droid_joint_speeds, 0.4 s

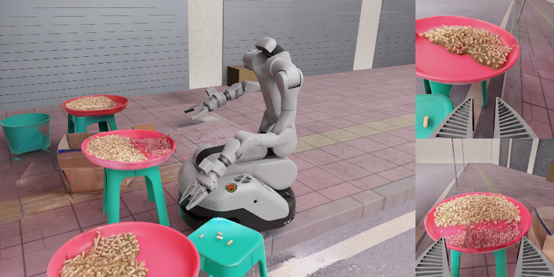R joints -143 3 8 -167 4 -24 8, 359 -247 622, 93 3 -35, 4 -100 1, 119. L joints 78 -7 -20 -116 -6 50 4, 580 414 423, 78 26 -57, 39 -91 13, 35. Camera 956 1752 1231, -32 -88 -34, -94 34 0

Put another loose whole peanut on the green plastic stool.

[0.00, 0.00, 0.00, 0.00, 0.00, 0.00, 0.00, 0.01, -0.42, 0.23, 0.63, 0.20, -0.34, 0.08, 0.11, 0.70]
